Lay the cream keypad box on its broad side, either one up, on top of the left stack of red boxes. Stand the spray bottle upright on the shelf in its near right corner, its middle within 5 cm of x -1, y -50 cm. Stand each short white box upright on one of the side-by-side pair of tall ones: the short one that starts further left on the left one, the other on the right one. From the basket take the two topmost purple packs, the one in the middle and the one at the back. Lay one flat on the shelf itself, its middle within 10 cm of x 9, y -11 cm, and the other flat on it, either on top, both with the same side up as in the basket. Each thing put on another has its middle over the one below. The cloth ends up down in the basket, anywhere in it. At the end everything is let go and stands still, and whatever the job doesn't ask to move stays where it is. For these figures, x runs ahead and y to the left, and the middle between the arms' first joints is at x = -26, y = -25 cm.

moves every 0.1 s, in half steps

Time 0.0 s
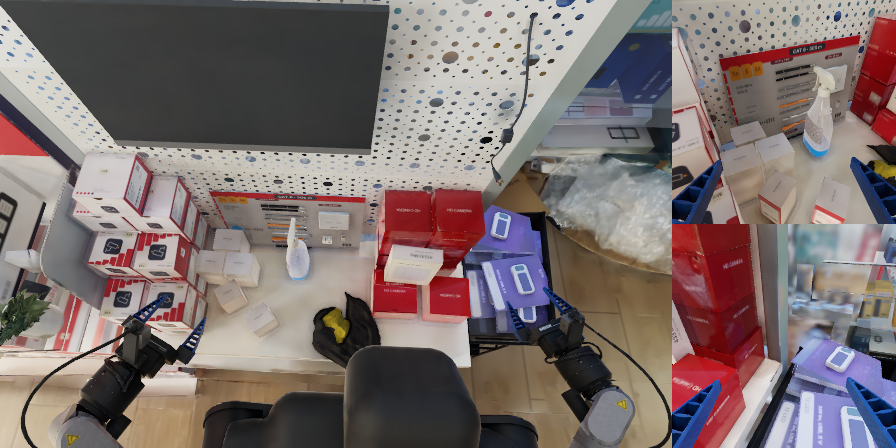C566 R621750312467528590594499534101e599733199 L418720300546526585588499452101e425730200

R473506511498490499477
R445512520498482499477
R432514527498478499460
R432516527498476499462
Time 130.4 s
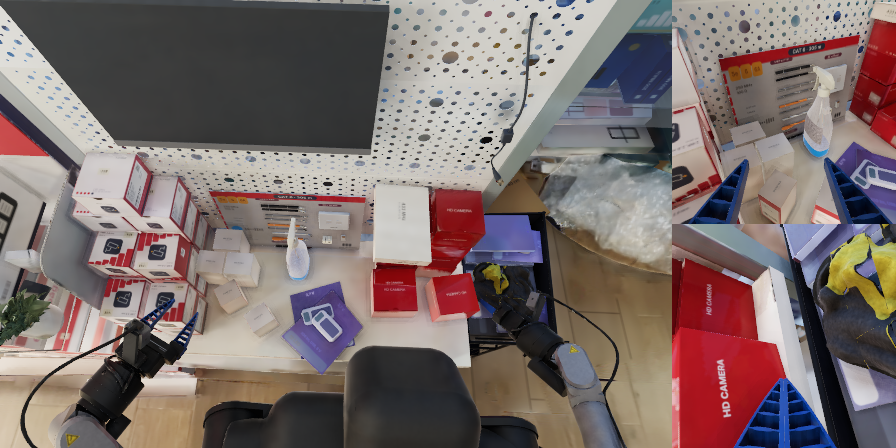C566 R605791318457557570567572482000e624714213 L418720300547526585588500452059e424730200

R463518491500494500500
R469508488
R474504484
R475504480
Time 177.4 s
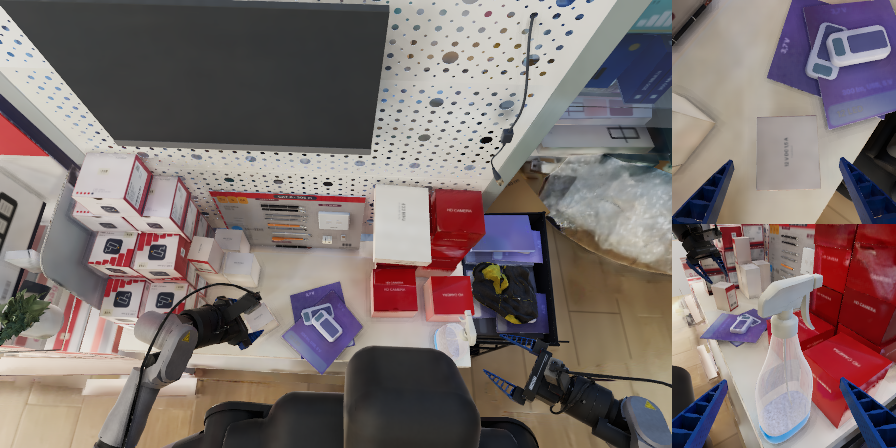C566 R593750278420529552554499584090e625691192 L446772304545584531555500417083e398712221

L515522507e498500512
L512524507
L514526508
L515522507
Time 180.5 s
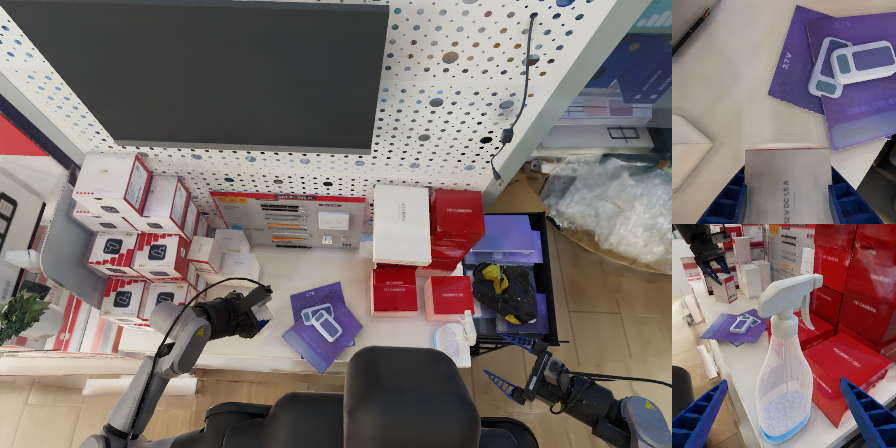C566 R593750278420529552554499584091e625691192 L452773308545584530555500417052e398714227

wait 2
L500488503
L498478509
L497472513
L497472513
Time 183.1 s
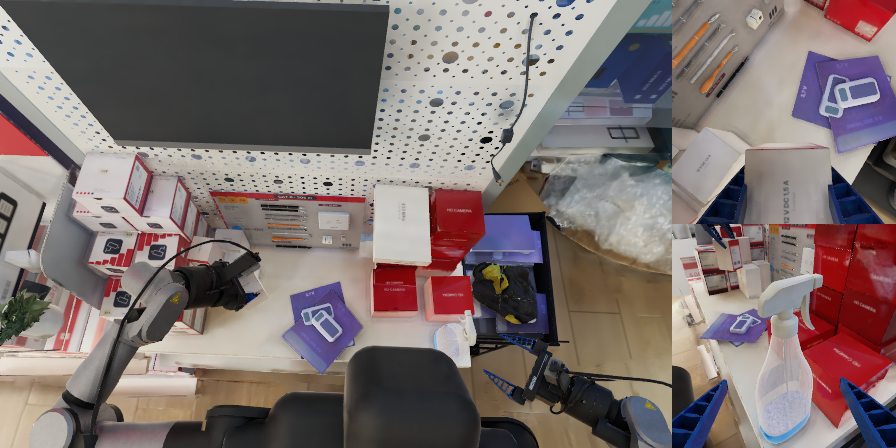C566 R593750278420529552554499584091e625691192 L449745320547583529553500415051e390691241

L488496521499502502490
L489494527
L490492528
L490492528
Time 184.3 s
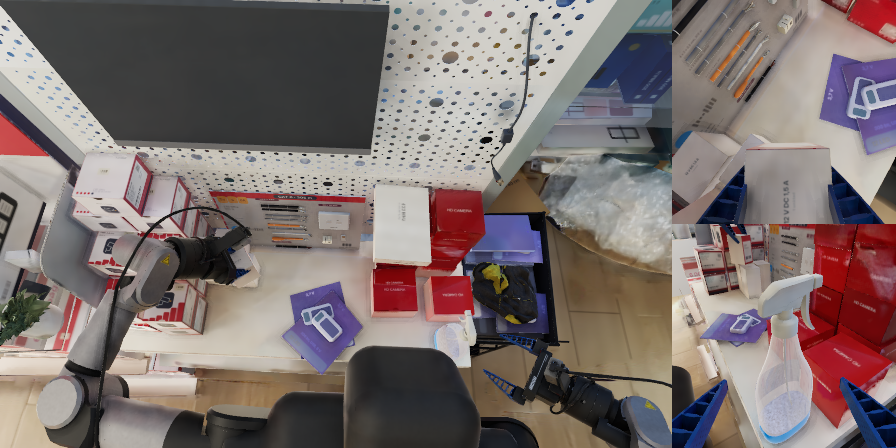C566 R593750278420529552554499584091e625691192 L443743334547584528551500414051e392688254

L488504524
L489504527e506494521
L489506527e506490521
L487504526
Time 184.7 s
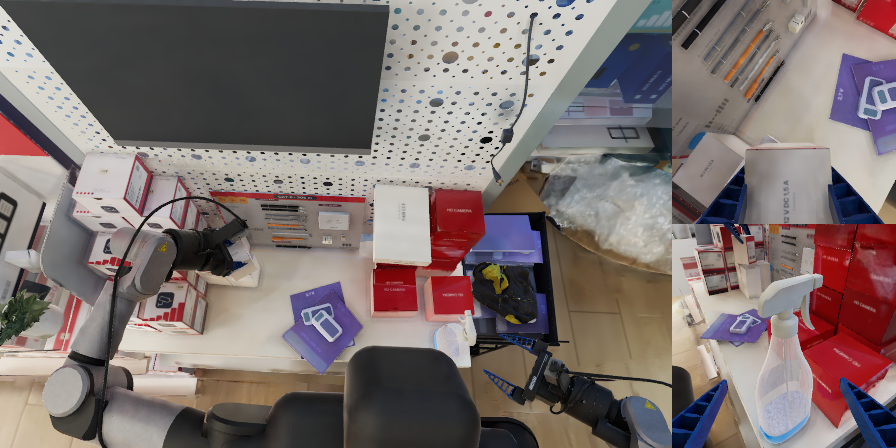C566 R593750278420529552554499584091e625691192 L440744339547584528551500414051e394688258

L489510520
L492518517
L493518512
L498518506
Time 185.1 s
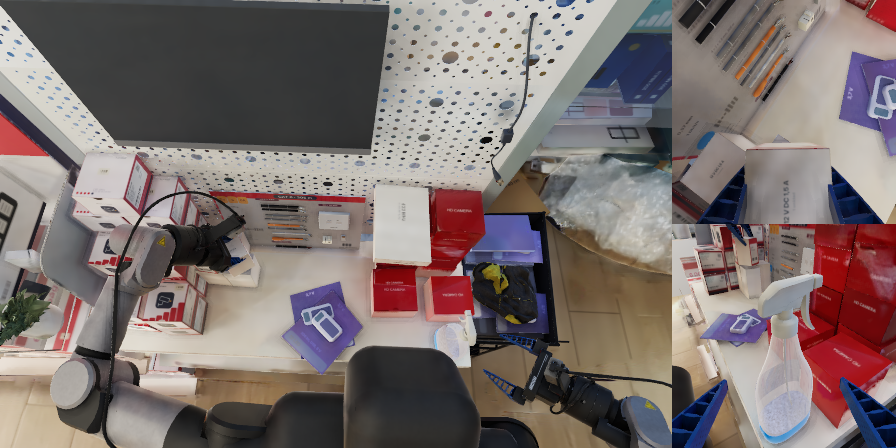C566 R593750278420529552554499584091e625691192 L438746342547584528551500414051e395690260

L500522503e500496503
L502516501500502500520e499492502
L497506500500502500520
L499500502500500500516
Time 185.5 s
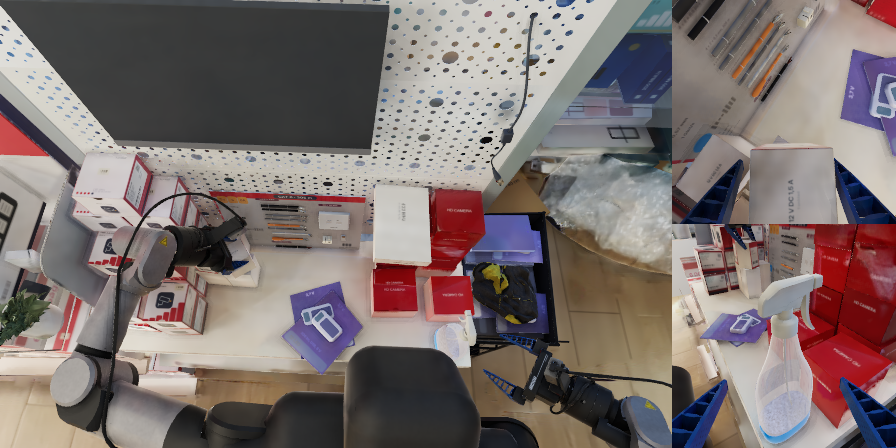C566 R593750278420529552554499584091e625691192 L439748343547584528550500414069e395689260

hold
hold
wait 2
L494490498
L489480494
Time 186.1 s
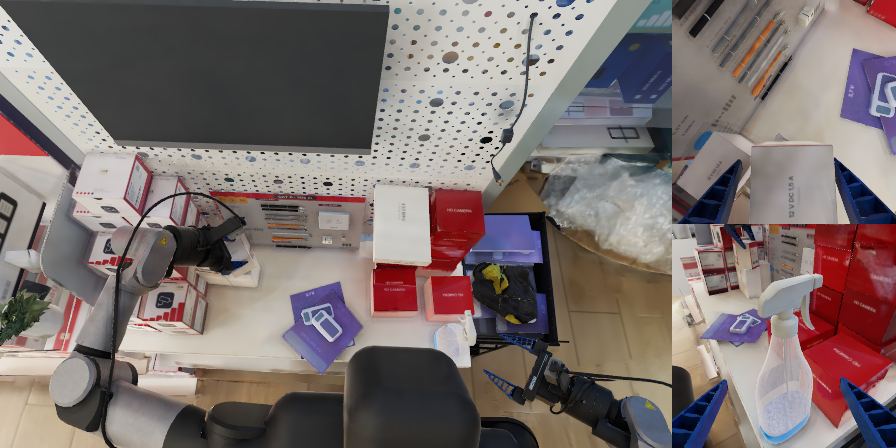C566 R593750278420529552554499584091e625691192 L438747342547584528551500414070e395688260

L489472494
L492478494
L491478492
L489476491
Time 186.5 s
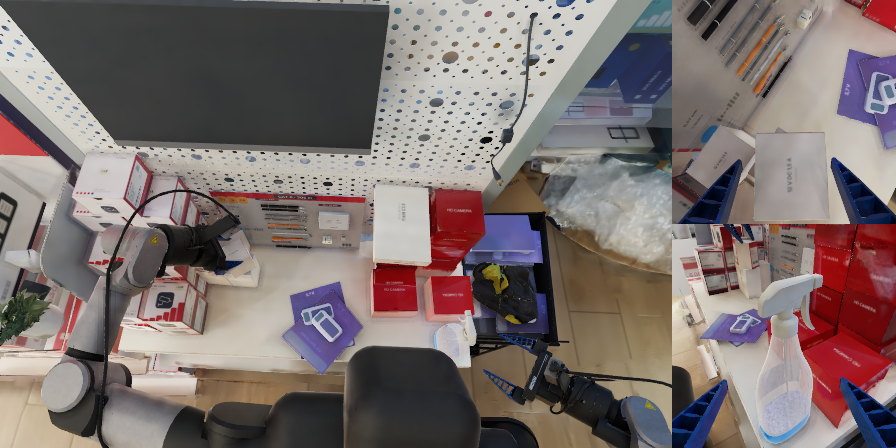C566 R593750278420529552554499584091e625691192 L436743341547584528551500414070e394685258

L488474493
L489474491e495466491
L492482494e496470492
L493490487
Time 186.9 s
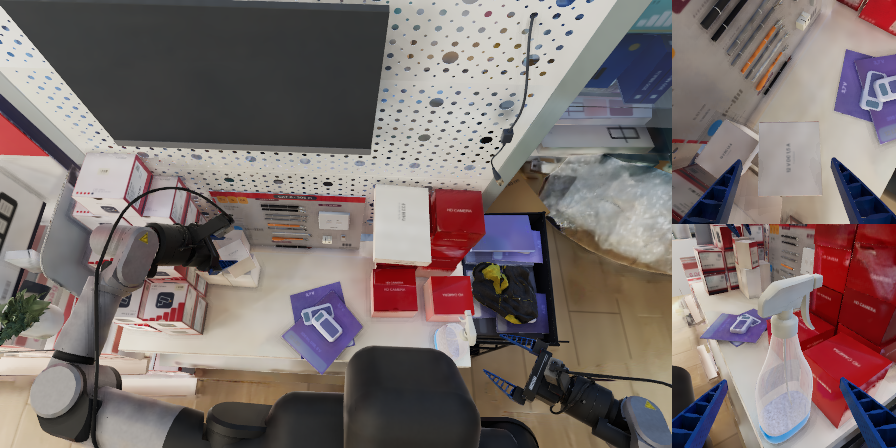C566 R593750278420529552554499584091e625691192 L434738339547584528551500414070e393680256

L496490479
L494488475
L493488474
L493488474
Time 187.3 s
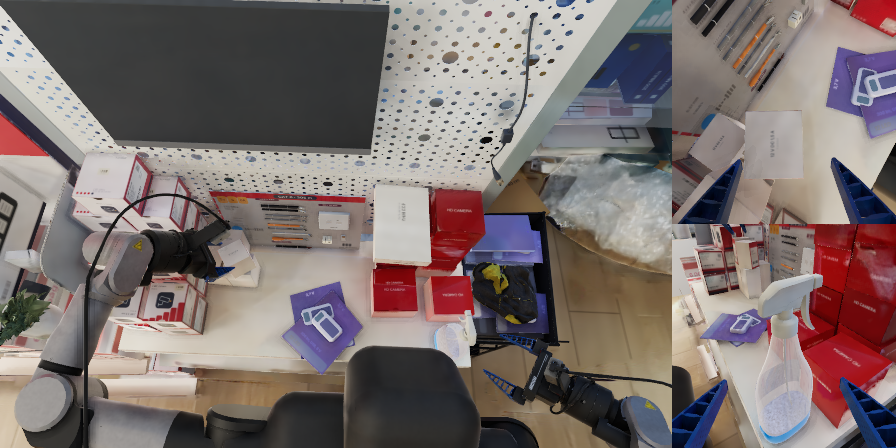C566 R593750278420529552554499584091e625691192 L433736334547584528551500414070e391674252

L495492481
L498496480
L499496476
L497496475
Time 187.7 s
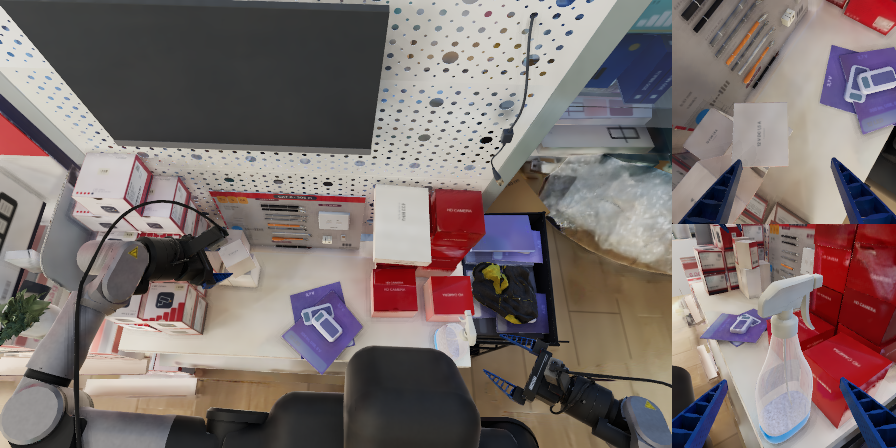C566 R593750278420529552554499584091e625691192 L432734330547584528551500414070e391669247

L496500476
L498500478
L499498482
L498498483
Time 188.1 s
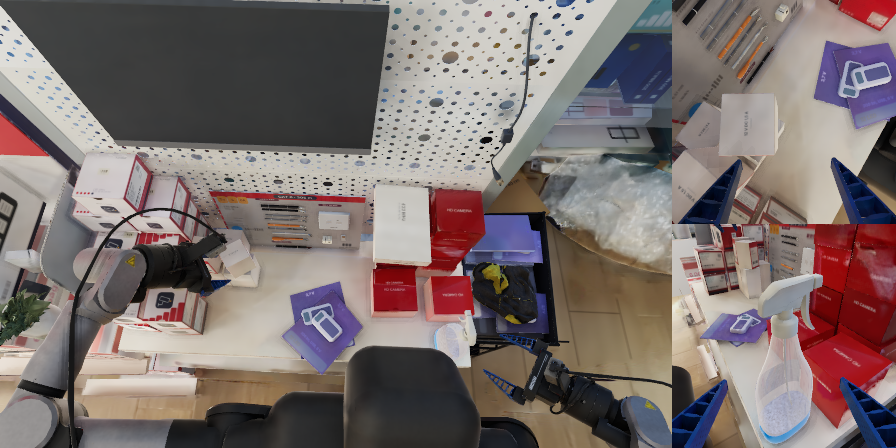C566 R593750278420529552554499584091e625691192 L432734326547584528551500414070e390668243

L500498484
L500498487
L501500493
L499500492
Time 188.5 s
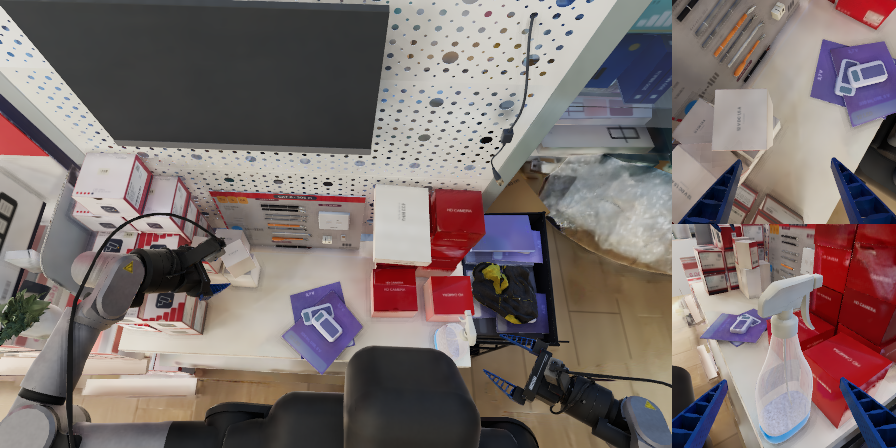C566 R593750278420529552554499584091e625691192 L432734324547584528551500414070e390671241

L500498490
L500498490
L500498490
L499498492
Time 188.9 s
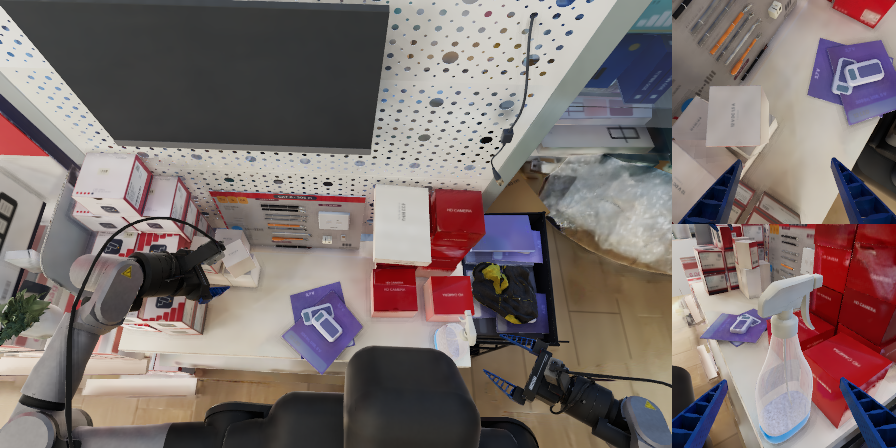C566 R593750278420529552554499584091e625691192 L432733322547584528551500414070e389673239

L499498492
L499500492
L501500493
L501498493
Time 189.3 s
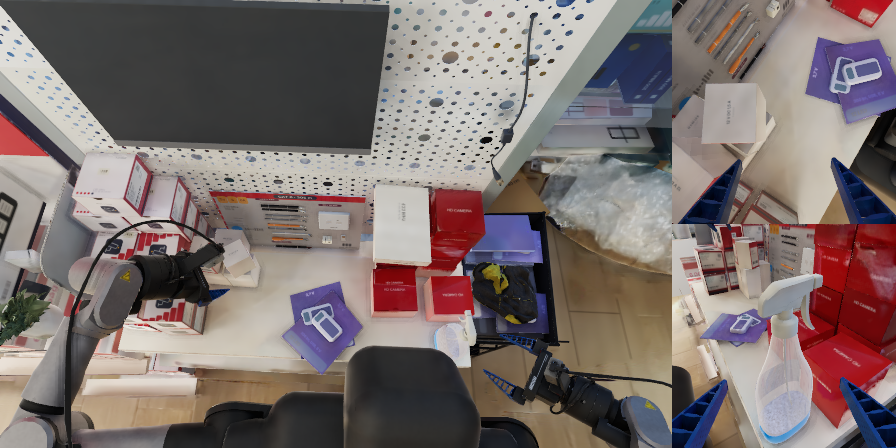C566 R593750278420529552554499584091e625691192 L432733320547584528551500414070e389674238

L499498492
L499498492
L499498492e500492490
L499498492e500490490
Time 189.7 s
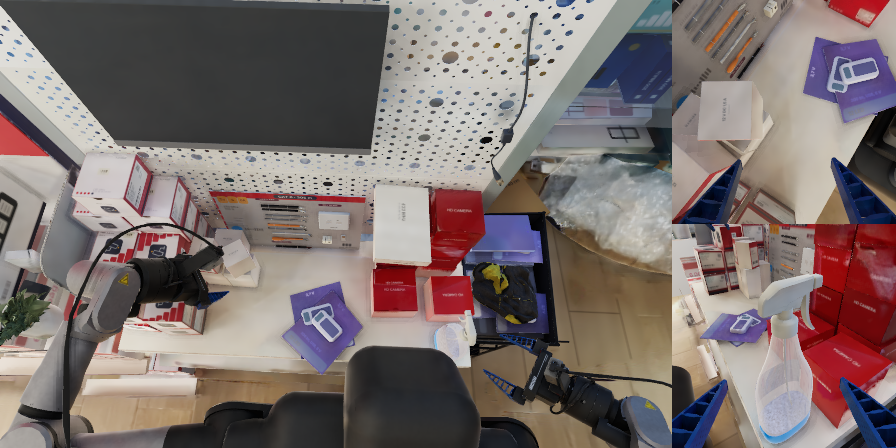C566 R593750278420529552554499584091e625691192 L432733319547584528551500414070e389675236

L499500494
hold
hold
hold
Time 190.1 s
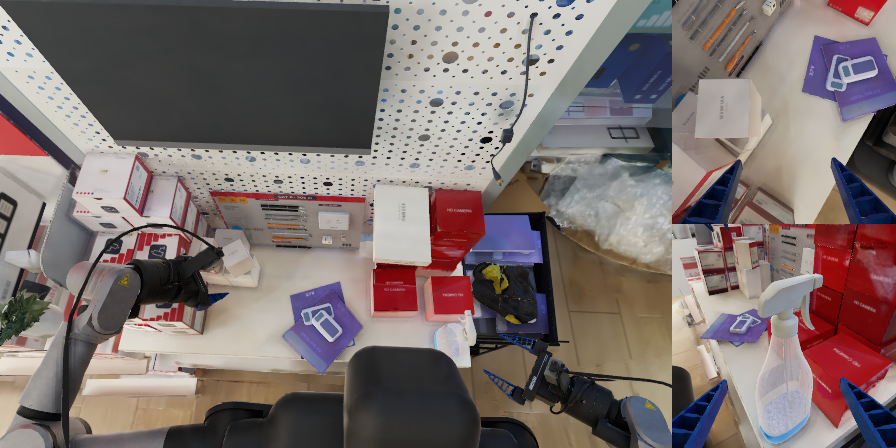C566 R593750278420529552554499584091e625691192 L432733318547584528551500414070e389674236

hold
hold
hold
hold
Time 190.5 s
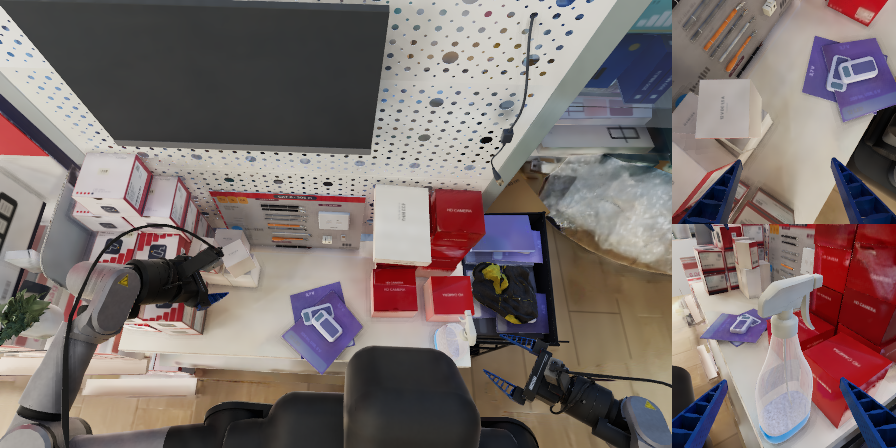C566 R593750278420529552554499584091e625691192 L432733318547584528551500414070e389674236

hold
hold
hold
hold
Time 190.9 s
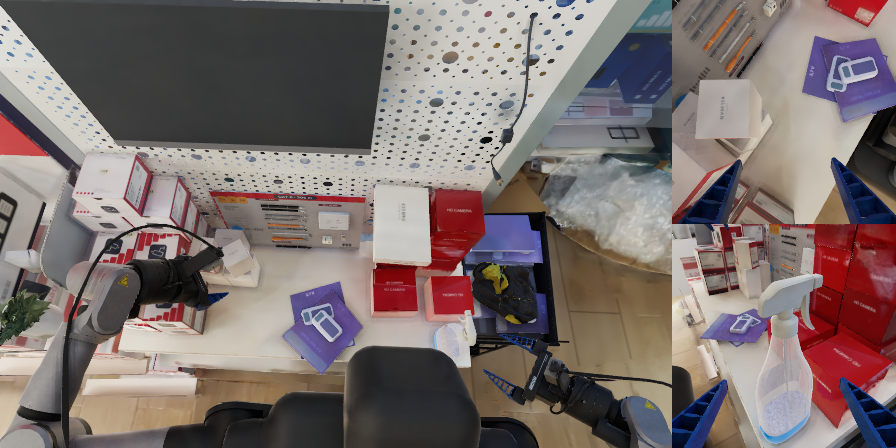C566 R593750278420529552554499584091e625691192 L432733318547584528551500414070e389674236

hold
hold
hold
hold
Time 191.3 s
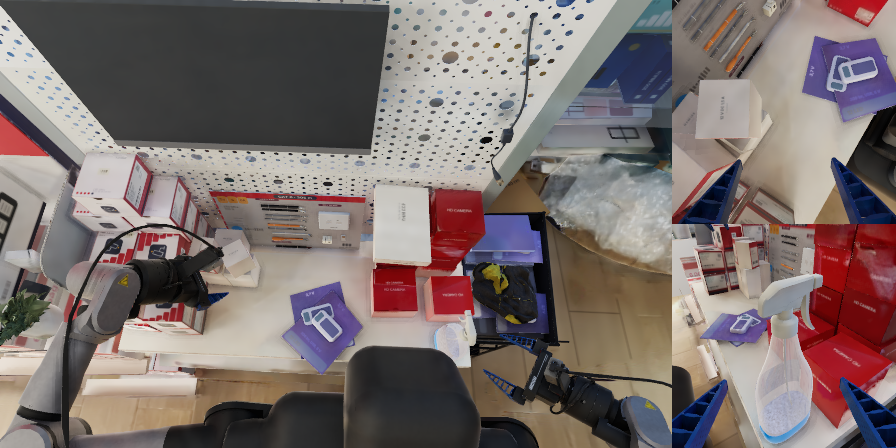C566 R593750278420529552554499584091e625691192 L432733318547584528551500414070e389674236

done
